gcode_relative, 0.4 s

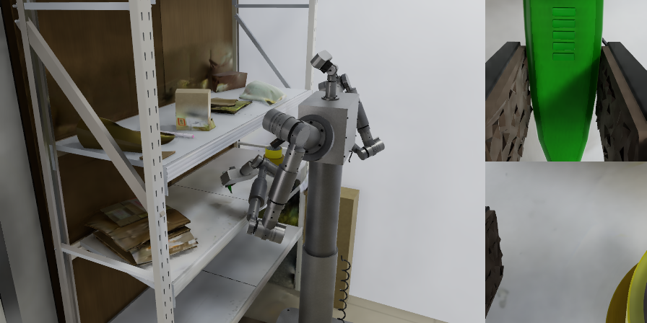R 319 -435 177, 66 47 -58, 47 -87 -17, 52. L 396 -10 106, 63 -46 -62, -59 -81 0, 20. Camera -350 1654 881, 35 -87 -34, -93 -38 0

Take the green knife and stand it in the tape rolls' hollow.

T1 G91 G1 X2.0 Y10.4 Z17.5 A0.0 B0.0 C0.0 S52.1
T2 G91 G1 X1.8 Y-9.9 Z19.3 A-6.8 B-8.8 C1.1 S15.2
